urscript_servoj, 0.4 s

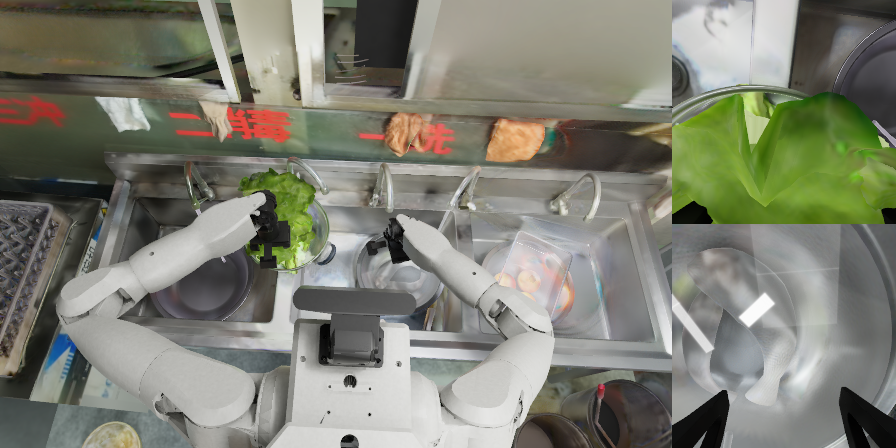R joints -38 -38 65 85 36 -29 77, 544 -169 -97, 1 -6 -100, 97 24 -1, 72. L joints 55 62 -68 -118 -13 -30 92, 443 217 148, -10 -1 -100, -11 99 1, 62. Camera -27 22 1310, 43 1 -90, 4 -100 0
servoj([-0.6622, -0.6561, 1.1421, 1.4827, 0.6206, -0.5039, 1.3394]) # right
rq_move(52) # right
servoj([0.9637, 1.0742, -1.1913, -2.0587, -0.2272, -0.5225, 1.6089]) # left
rq_move(78) # left

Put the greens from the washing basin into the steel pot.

rq_move(51) # right
servoj([0.9621, 1.0450, -1.2074, -2.0178, -0.2111, -0.5343, 1.6125]) # left
rq_move(188) # left
